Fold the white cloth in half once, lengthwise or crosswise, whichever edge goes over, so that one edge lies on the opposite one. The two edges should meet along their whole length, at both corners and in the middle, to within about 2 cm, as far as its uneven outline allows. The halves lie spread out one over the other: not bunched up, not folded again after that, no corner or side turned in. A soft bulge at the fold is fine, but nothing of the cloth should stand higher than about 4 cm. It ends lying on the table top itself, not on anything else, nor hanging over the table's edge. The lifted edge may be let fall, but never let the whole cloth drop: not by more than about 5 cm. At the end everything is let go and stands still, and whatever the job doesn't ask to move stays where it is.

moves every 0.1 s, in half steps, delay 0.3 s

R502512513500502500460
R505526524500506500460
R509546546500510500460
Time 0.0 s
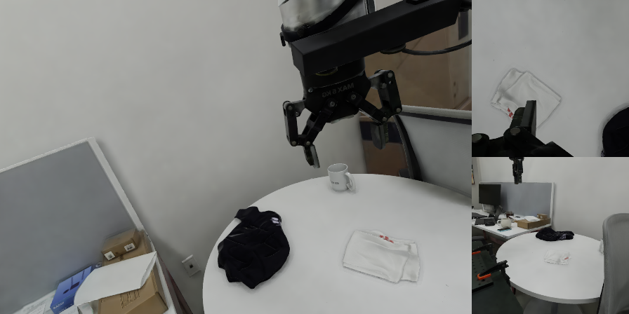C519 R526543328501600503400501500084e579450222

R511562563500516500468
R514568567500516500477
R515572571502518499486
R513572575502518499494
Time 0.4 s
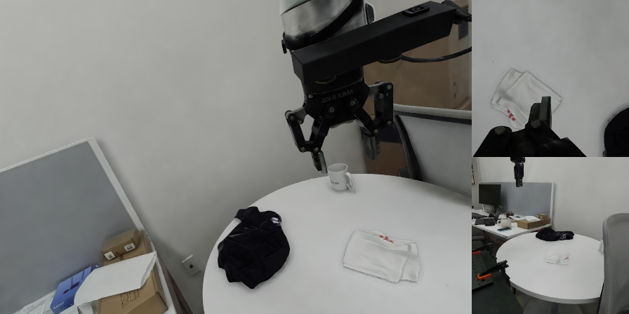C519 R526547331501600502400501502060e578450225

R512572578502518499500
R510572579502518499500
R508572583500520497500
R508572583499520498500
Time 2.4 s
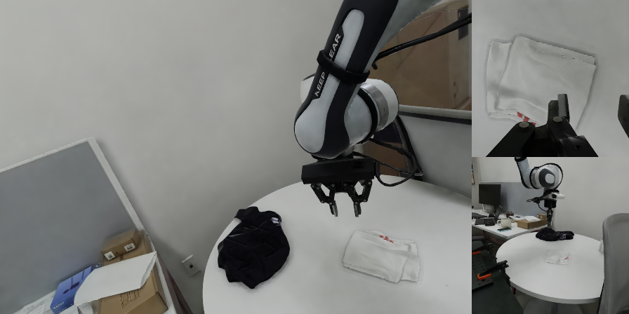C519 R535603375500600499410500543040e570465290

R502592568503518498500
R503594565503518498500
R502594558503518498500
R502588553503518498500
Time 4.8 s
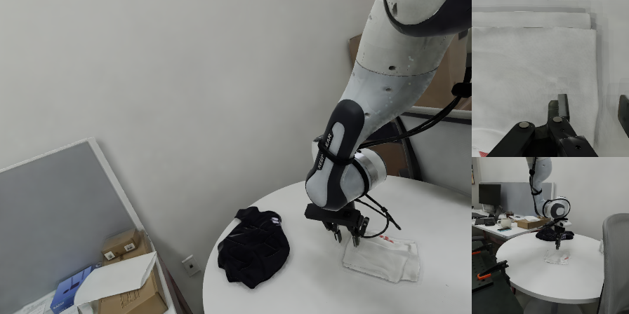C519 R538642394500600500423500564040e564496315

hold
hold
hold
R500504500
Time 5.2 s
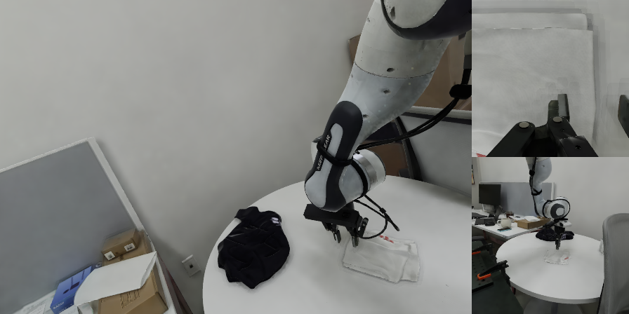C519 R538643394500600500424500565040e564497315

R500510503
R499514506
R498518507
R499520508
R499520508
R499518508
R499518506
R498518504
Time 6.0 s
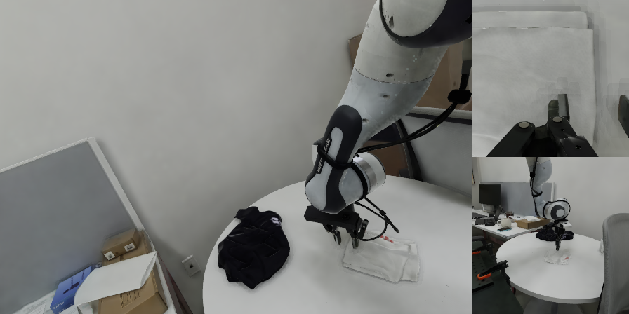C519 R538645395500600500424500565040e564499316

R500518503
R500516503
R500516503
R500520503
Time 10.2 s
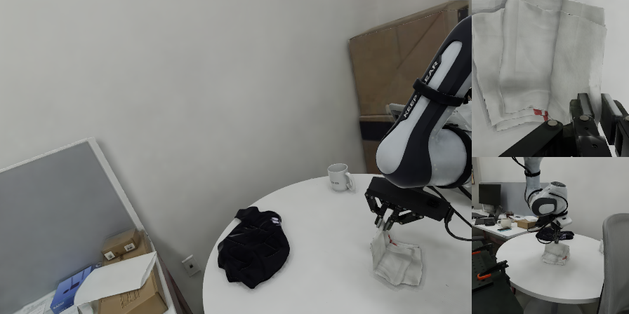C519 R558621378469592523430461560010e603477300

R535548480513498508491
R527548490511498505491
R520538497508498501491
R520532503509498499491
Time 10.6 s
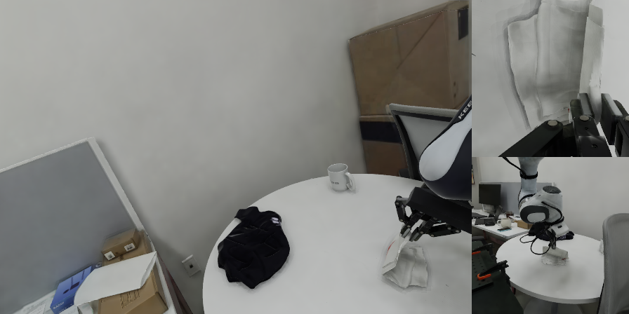C519 R567626368463588528433454558010e618482295

R520526507508498497491
R520522510508498497491
R521520512508498497491
R521518515508498497491
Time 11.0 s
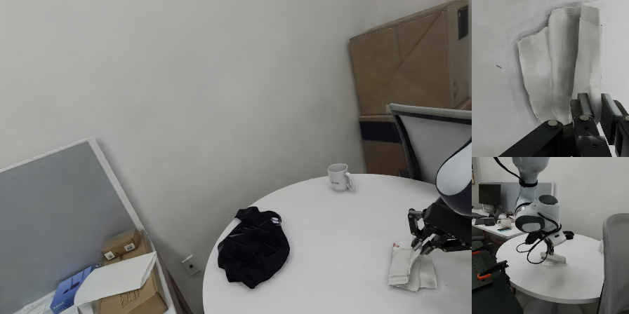C519 R570632365461587529435451558010e624488296

R519518516508498497491
R519516516508498497491
R519516516508498497491
R519512516506498495491
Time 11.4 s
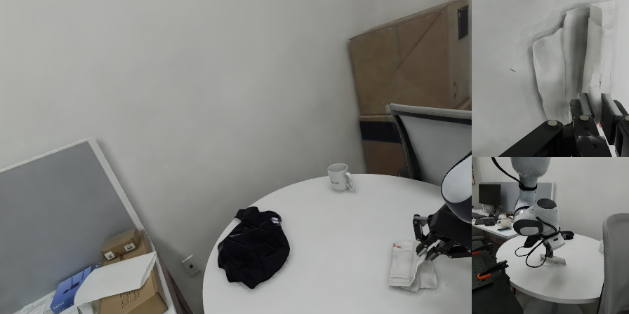C519 R571635363461587530435451558010e626491297

R517510517505498496491
R514508519505496496491
R512506521506496498491
R512506521506496498491
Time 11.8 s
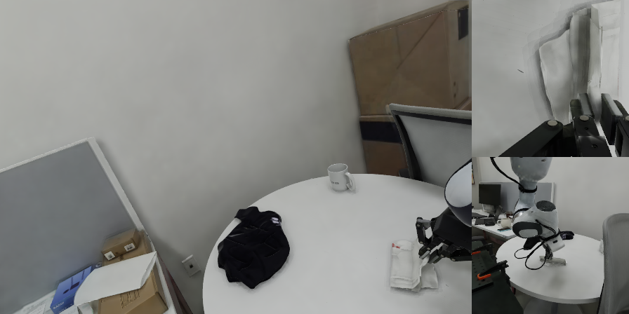C519 R572637362461587530435451558010e627492297

R511506519506498498491
R510506517
R507504512
R503500508
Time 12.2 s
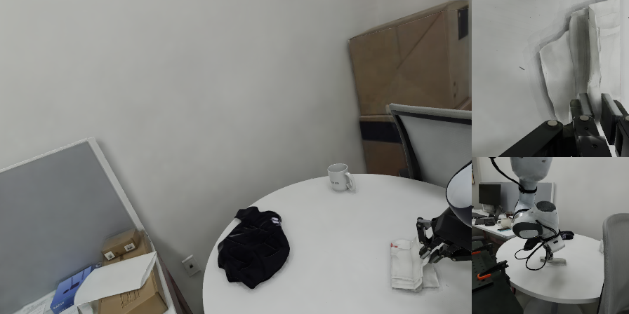C519 R572637363461587530434451556010e627493297

R501496504
R498496501
R497496500
R499496498
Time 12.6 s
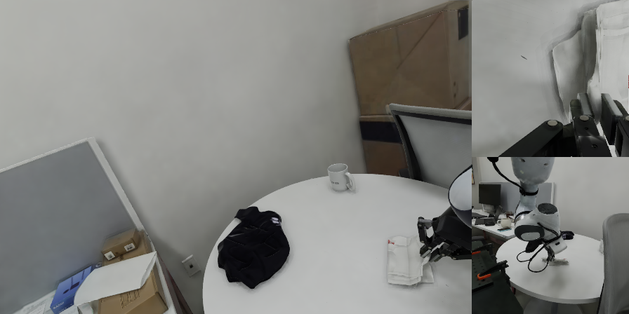C519 R574639365461587532433450555010e628495298

R498496497
R498496497
R498496497
R499496496
R500498497
R502498496
R502498496
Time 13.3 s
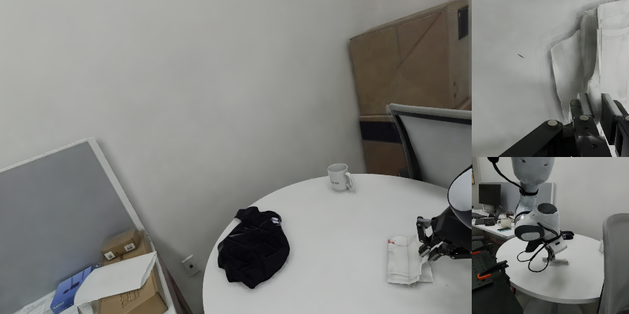C519 R573638365462586532433450555010e628495298

R502498496
R502498496
R502498496
R502498496
R500498497
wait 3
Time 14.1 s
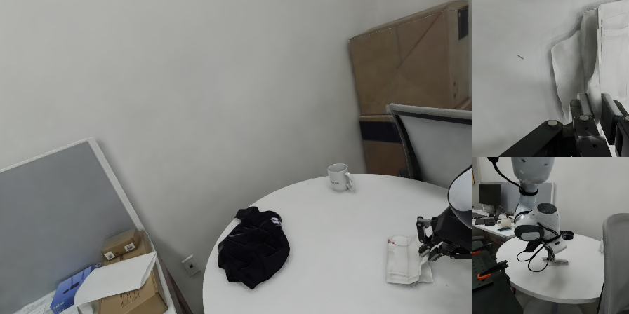C519 R573638365462586532434450556010e628494298

hold
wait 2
R502500499499500498531
R502500499499500498531
R502498499500500500530
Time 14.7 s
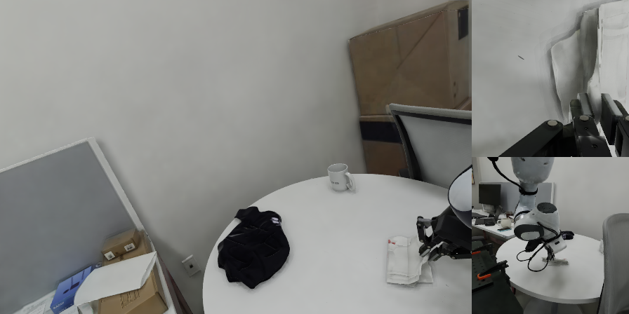C519 R573638365462587532433450555010e627494298

R500498500500500500521
R502498499500500500513
R502496499500500500505
R509478491495500496500
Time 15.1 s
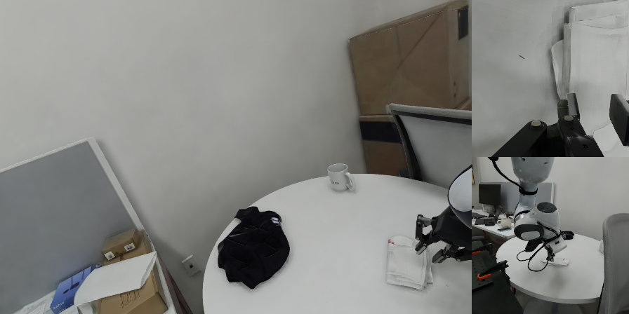C519 R574638365462587532433450555032e627494298

R515460487491500491500
R520424480484500485500
R522394476479500478500
R519370479476500473500
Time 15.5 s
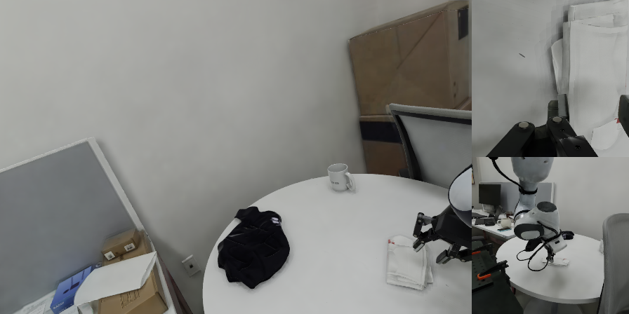C519 R574637365463587532433451556041e626491297

R514356478473498470500
R511360477475500469500
R507370480476500470500
R506412478482500479500
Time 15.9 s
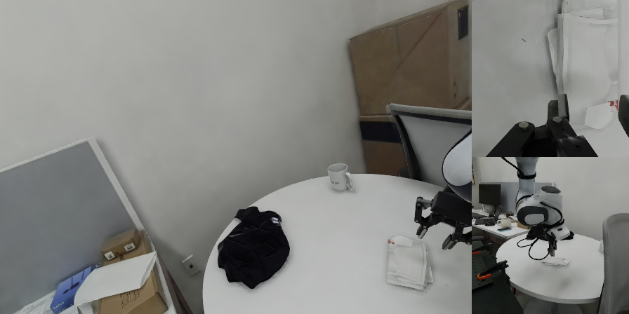C519 R577625364470592524429462559041e615476291

R504450482489500488500
R503484483495500496500
R499504486
R496510491495500504500
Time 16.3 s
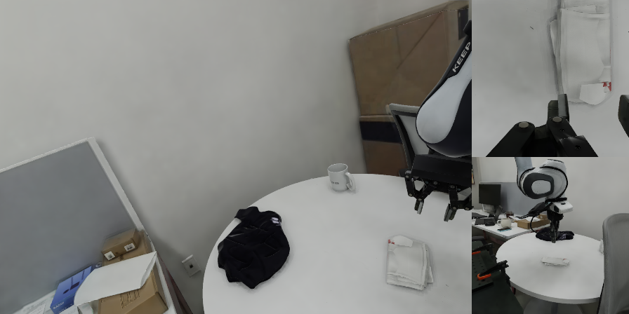C519 R578607363484598515425478562041e598460280

R496508495
R497506500
R497504502
R496504505
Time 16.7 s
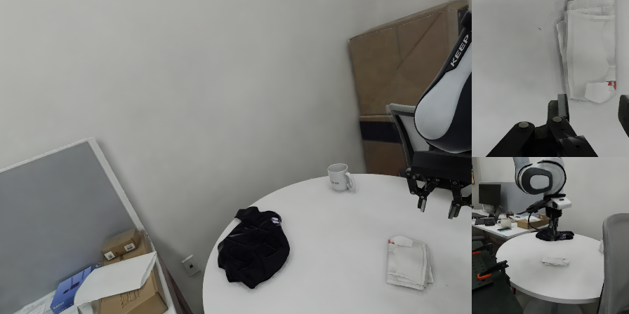C519 R578605361486598514425480563041e594457277

R496504505
R498502507
R498502507
R500500507
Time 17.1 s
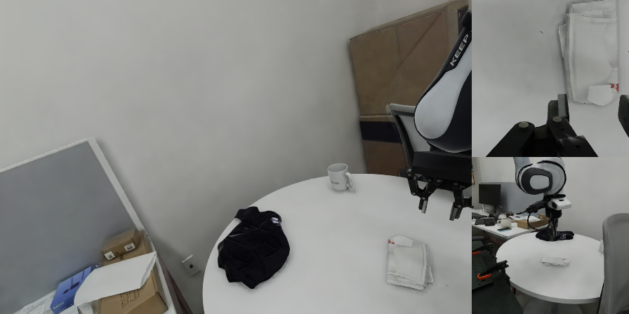C519 R578605360486598513425481564041e595457277

R499500506
hold
hold
hold
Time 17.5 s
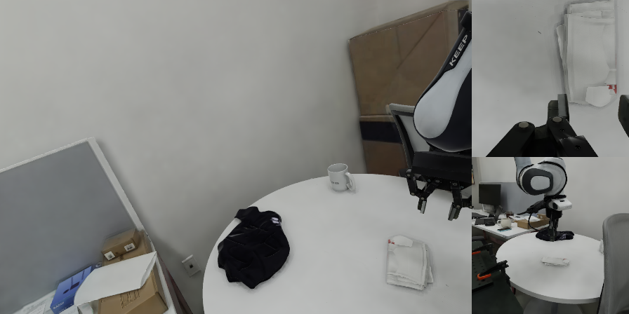C519 R578606361485598513425480563041e595458278

hold
hold
hold
hold
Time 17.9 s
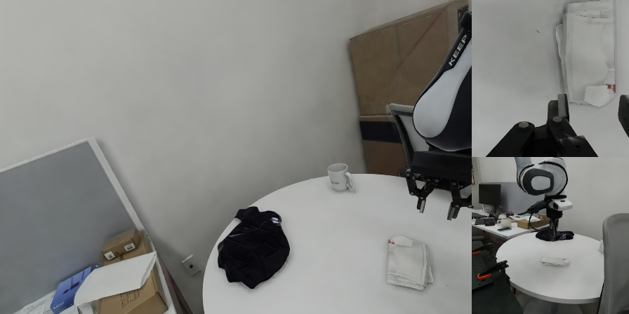C519 R578606361484598513425480563041e596458278

hold
hold
hold
hold
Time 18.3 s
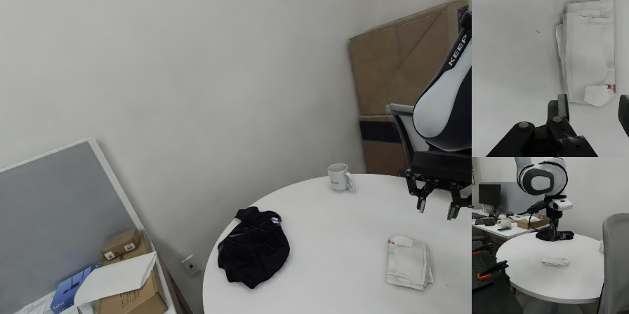C519 R578606361484598513425480563041e596458278

hold
hold
hold
hold
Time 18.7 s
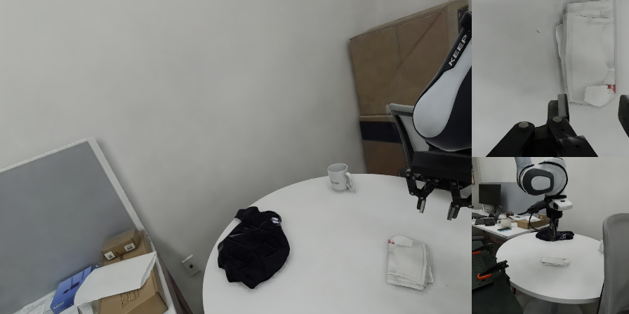C519 R578606361484598513425480563041e596458278

done
